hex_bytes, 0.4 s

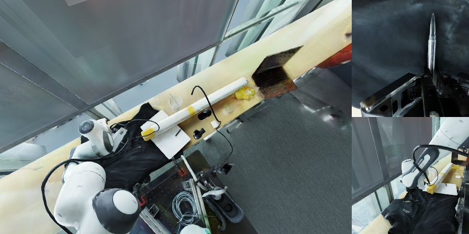R -381 964 170, 1 100 0, -41 0 -91, 8. Camera 986, 2 94 33, 100 -2 0

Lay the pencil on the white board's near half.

80A80574E7FF80180DFF8
